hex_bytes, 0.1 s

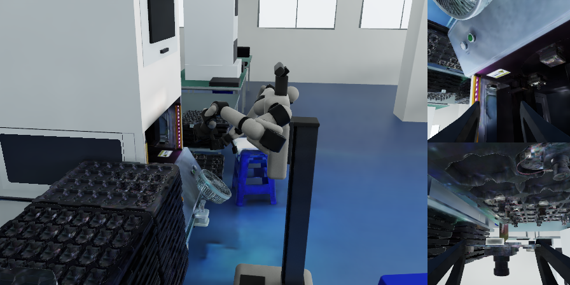R 20 882 2335, -71 66 25, -33 0 -94, 68. L -67 591 1652, -37 77 52, -83 -2 -56, 39. Camera 782, 0 34 94, 100 0 0

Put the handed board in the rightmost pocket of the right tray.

81F7CD83F8127F68096C68108057EA7FC8017E18D9
